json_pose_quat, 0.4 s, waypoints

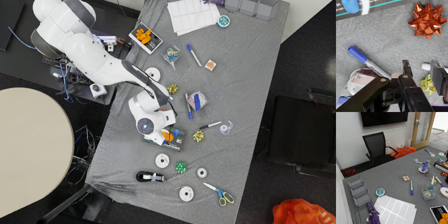R 548 -260 155, 15 27 -95, -96 27 -7, 28. Camera 601 -371 1312, -4 12 -99, 96 30 0
{"arm": {"position": [0.548, -0.260, 0.155], "rotation": [0.141, -0.600, 0.785, 0.064], "gripper": 0.028}}

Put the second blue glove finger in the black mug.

{"arm": {"position": [0.618, -0.326, 0.138], "rotation": [0.020, -0.650, 0.760, 0.016]}}
